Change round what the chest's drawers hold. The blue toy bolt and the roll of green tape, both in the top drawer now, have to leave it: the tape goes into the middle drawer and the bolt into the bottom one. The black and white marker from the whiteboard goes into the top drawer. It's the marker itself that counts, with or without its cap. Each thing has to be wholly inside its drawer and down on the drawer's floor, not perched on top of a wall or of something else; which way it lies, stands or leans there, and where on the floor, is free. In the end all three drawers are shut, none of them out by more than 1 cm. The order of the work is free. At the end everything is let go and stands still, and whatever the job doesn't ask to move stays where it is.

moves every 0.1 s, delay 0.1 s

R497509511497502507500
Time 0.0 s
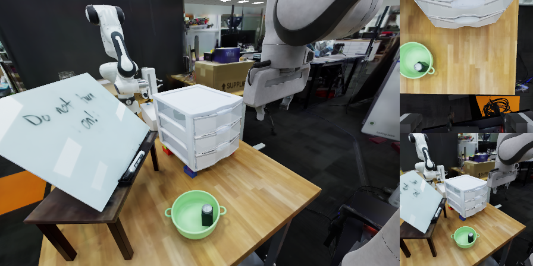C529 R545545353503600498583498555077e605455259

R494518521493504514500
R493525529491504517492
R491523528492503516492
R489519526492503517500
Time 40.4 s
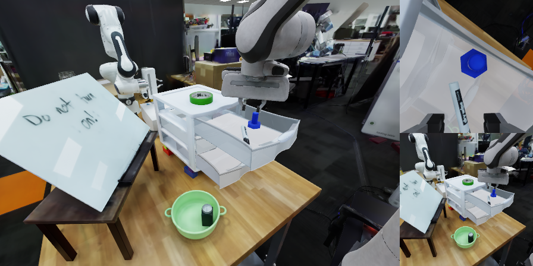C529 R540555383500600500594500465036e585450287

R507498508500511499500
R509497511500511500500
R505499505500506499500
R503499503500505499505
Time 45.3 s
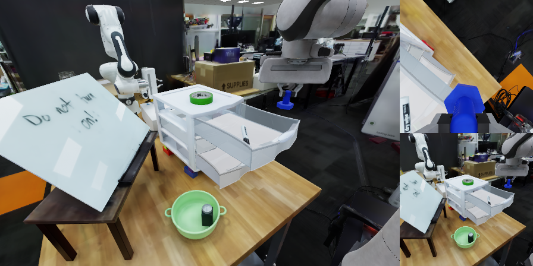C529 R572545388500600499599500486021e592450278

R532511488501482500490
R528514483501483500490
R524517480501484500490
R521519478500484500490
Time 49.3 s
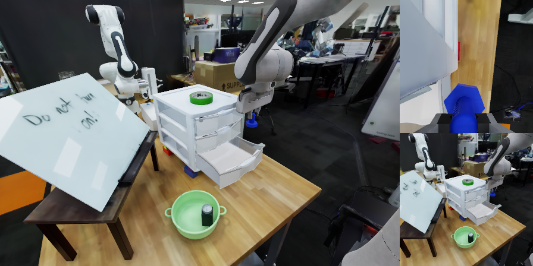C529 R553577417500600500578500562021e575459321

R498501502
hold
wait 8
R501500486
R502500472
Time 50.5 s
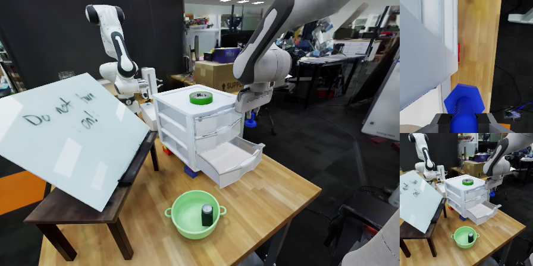C529 R552577417500600500579500562021e575460321

R503500461
R503499463
R494503468
R486506471
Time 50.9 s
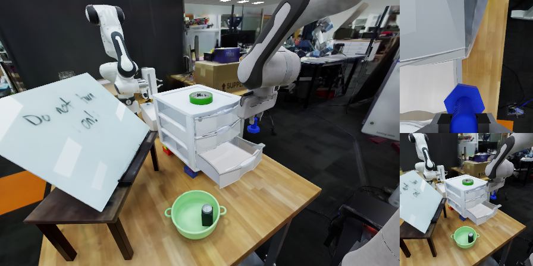C529 R552577404500600500579500562021e577456314

R480508473
R481508475
R480507476
R480508475
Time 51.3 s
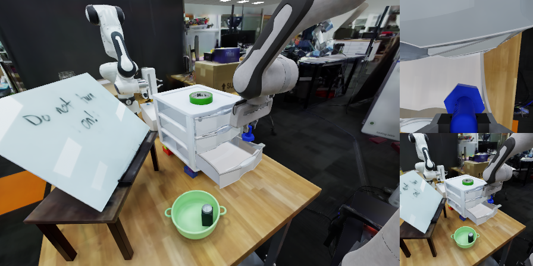C529 R543581393500600500579500562021e576455310

R480510475
R482512476
R485519481
R489526486
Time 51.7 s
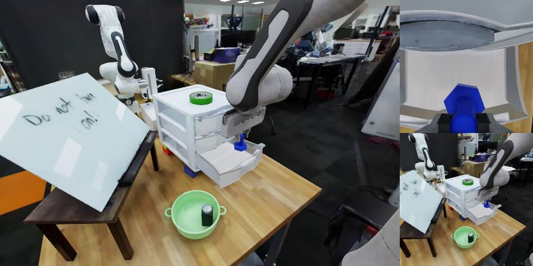C529 R534585384500600500579500562021e574455310

R495530493
R499525497
R501519499
R501509499
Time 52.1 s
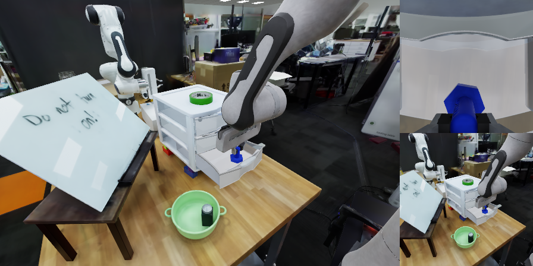C529 R531596381500600500579500562021e568459315

R501508499
R502508500
R502511500
R501509500
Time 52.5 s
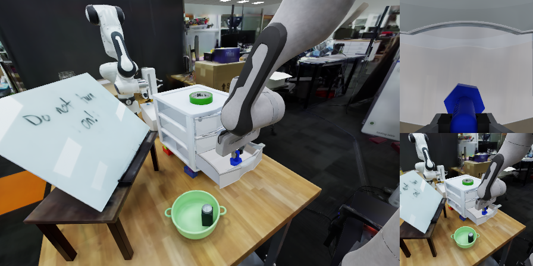C529 R531601381500600500579500562021e566461318

R501506500
R502506500
R502507500
R502507500
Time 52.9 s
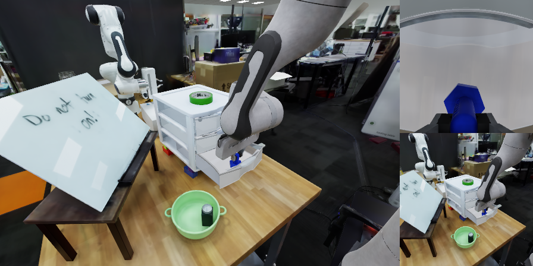C529 R531603381500600500579500562021e564462320

R501503499500500500515
R502501500500500500515
R502499500500499500515
R502499499
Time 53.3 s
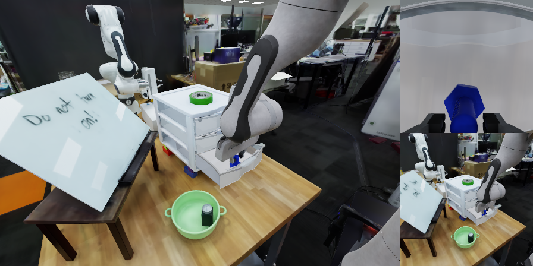C529 R531605381500600500579500561036e563463322

R502499499
R502499499
R502499499
hold
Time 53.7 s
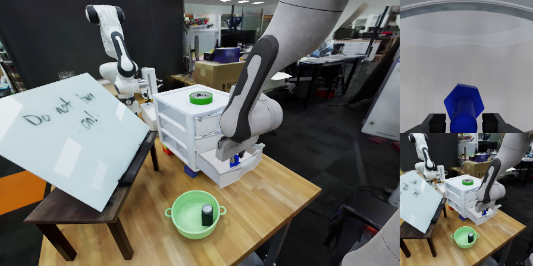C529 R531605381500600500579500562034e564463321

hold
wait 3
R502476497499501501500
R504453495499502503500
R509455489496505509500
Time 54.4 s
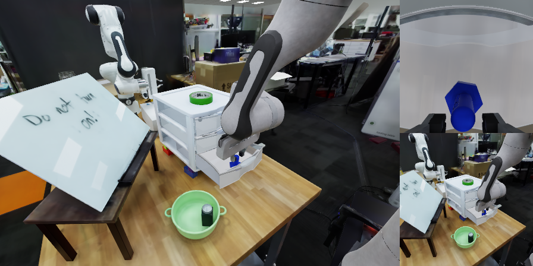C529 R532600381499600500579501561034e566461319

R512478485492507514500
R513501485491508517500
R509498488492508517500
R508495486493508517500
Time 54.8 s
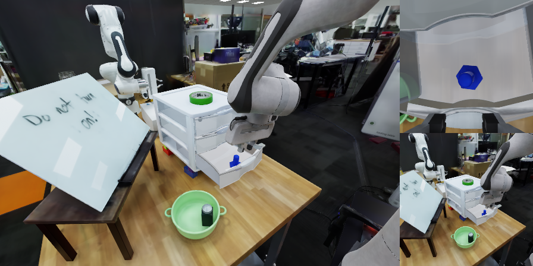C529 R537591375480598491583522551034e576455309

R510496486493508517500
R511498487493508517500
R510497488492508517500
R510497488492508517500
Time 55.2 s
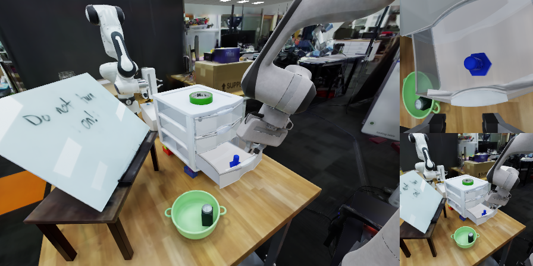C529 R541589369456588484580547537034e580453306

R510497489493508517500
R509499490494508517500
R507500491495508517500
R505504493495508517500
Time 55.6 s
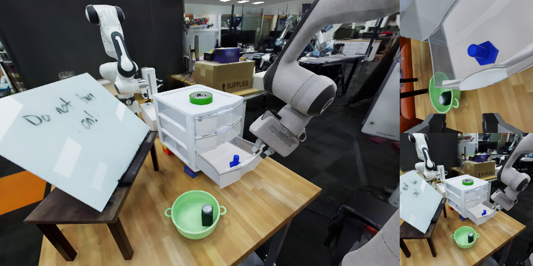C529 R545588365434573482569568522034e583453307

R504506495496509518500
R502509497497509518500
R502510498498509518500
R499511499498508518500
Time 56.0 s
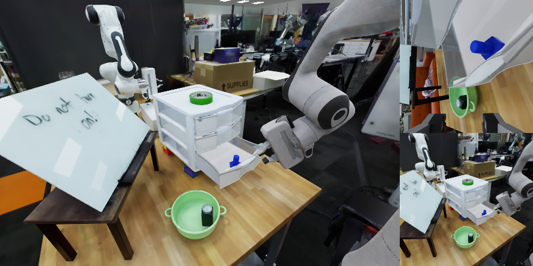C529 R546590362415552488551585510034e585456316

R498512501499508518500
R498514502499508517500
R498514502499509517500
R498514503499509518500
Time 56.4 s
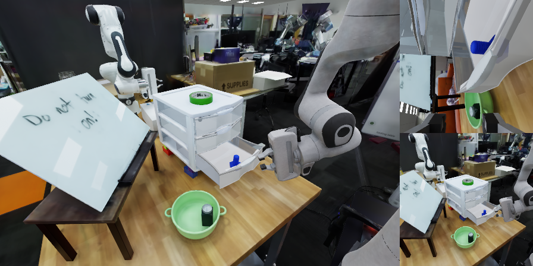C529 R545594361404528498528596503034e587464331

R497514503499509518500
R490514511500508516500
R484512519500507513500
R481507523500503506500
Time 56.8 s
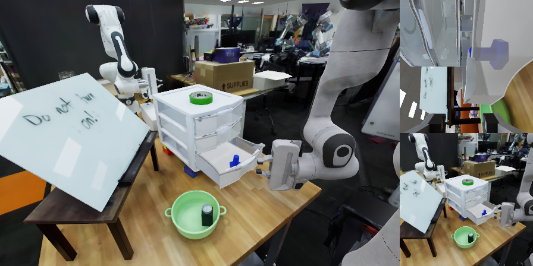C529 R543599364401504510504600500034e590477345

R483504522
R482500525
R478501528
R484503519
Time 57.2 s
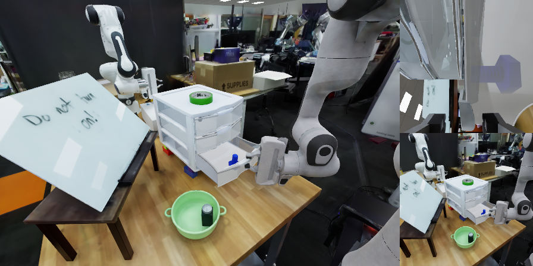C529 R535599373401500512500600500034e588481349

R484504519
R483503523
R478502529
R485503519
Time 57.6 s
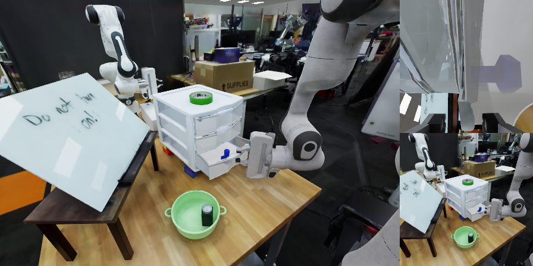C529 R528599382401500512500600500034e585482350

R490503513
R492503513
R489502516
R490503513
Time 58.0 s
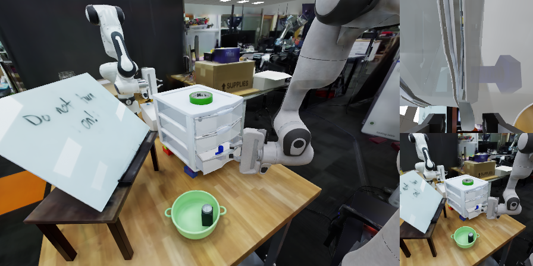C529 R523599388401500512500600500034e582484351

R493503508
R494503507
R494503507
R494503507
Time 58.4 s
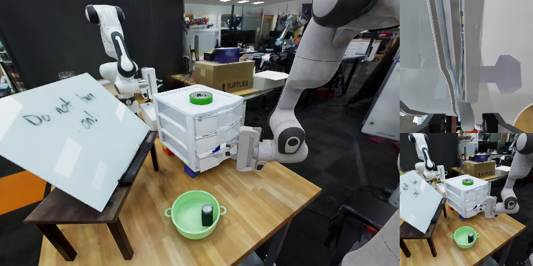C529 R521599391401500512500600500034e581485351

R494503507
R495503507
R496503504
R498503502
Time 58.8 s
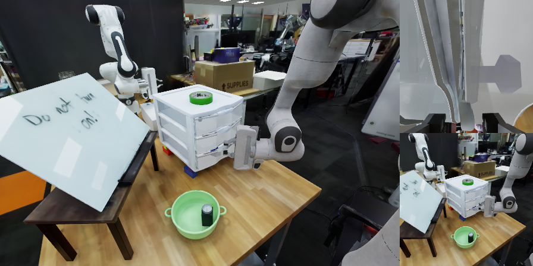C529 R519599394401500512500600500034e581485351

R500503501
R500502501
R500502501
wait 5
R504500495
R508500490
R511500485
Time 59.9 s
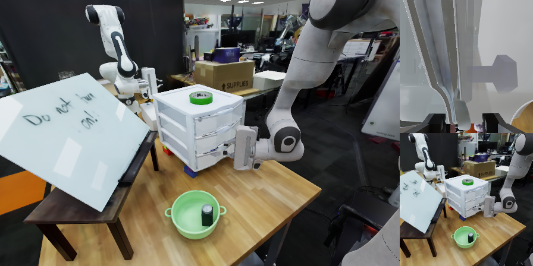C529 R519600393401501512501600500034e580485351

R511498485
R509478489
R506458492
R503446497
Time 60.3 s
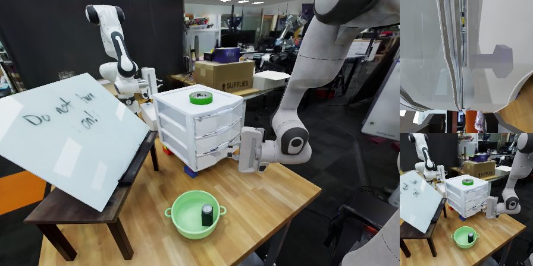C529 R523596389401500512500600500034e582481349

R500450499
R498474499
R499493498
R500504498
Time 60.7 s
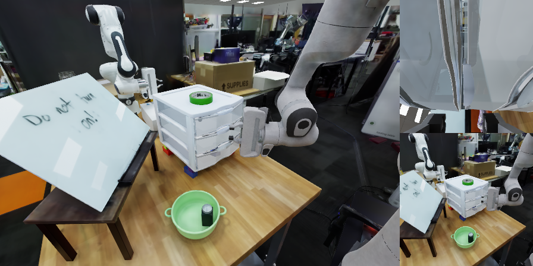C529 R523579389401501512501600500034e583469336

R501502499
hold
hold
hold
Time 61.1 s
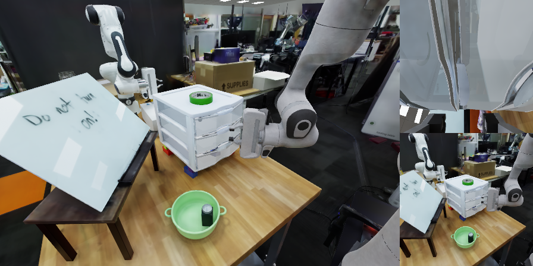C529 R523580389401501512501600500034e583469337

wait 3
R492499509
R484498518
R484500518
R491503510
R499503503499501500495
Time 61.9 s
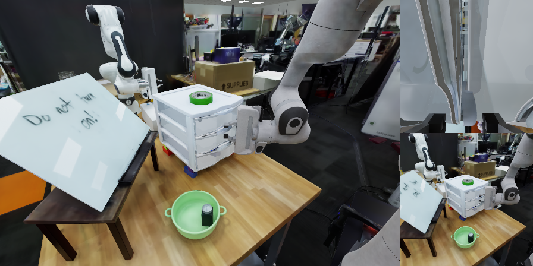C529 R518579394401501511501600500034e582470338

R501501502500500500495
R499501501500500500493
R499501501500500500493
R499501501500500500493
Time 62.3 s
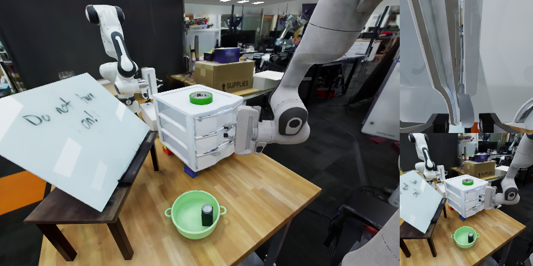C529 R519580394401501512501600500021e582471339

R499501501500500501494
R499499502500500501493
R500501500499500500495
R500498501500500500495
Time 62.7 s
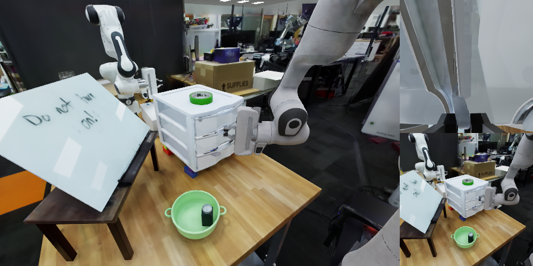C529 R518580394401500512500600500011e582471339

R500498501500500500495
R500498501500500500495
R504499496500500500506
R508499491
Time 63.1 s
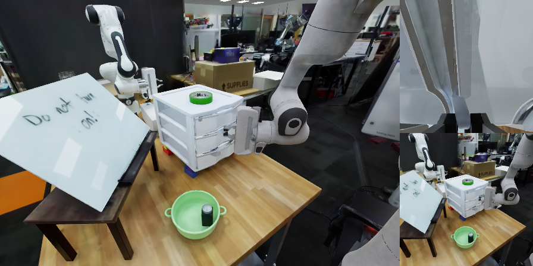C529 R518580394401500512500600500011e582471339

R516500480
R521500474
R523499471
R522499472
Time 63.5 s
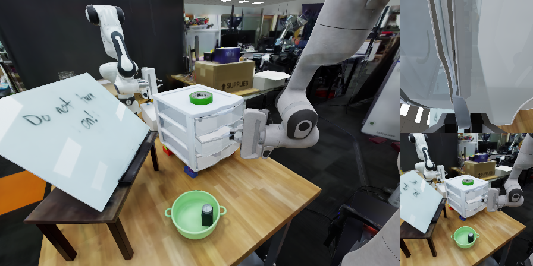C529 R523580388401501512501600500011e583469337

R522499473
R522499472
R521499474
R517499478
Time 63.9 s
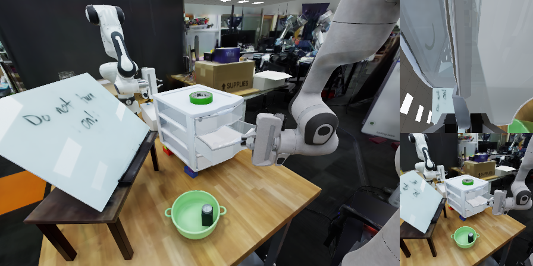C529 R533580376401501512501600499011e587466333

R513499483
R508499490
R507499491
R507499491
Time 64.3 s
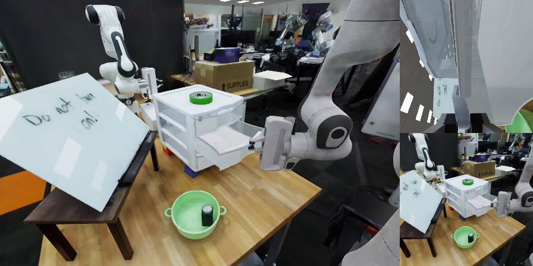C529 R537580370401501512501600499011e589464332

R508499489
R507499491
R505499492
R505500492
